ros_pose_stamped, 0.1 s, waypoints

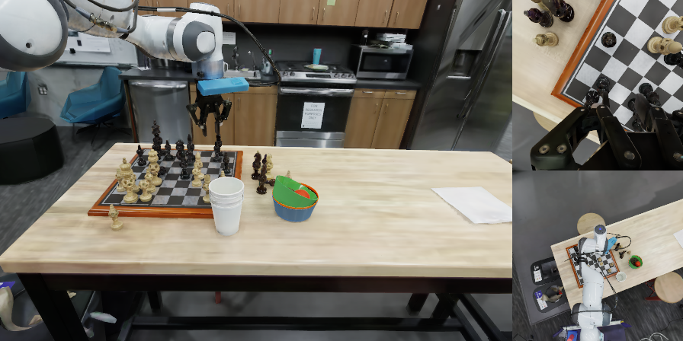R 715 -158 135, 1 0 -100, -68 73 -1, 39. Camera -68 -456 467, 85 16 -49, 21 -98 3
pose: {position: {x: 0.7150, y: -0.1580, z: 0.1346}, orientation: {x: -0.366, y: 0.931, z: -0.003, w: 0.006}}
gripper: {position: 0.0393}

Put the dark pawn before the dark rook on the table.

pose: {position: {x: 0.7366, y: -0.1636, z: 0.1226}, orientation: {x: -0.342, y: 0.940, z: -0.001, w: 0.001}}
gripper: {position: 0.0404}
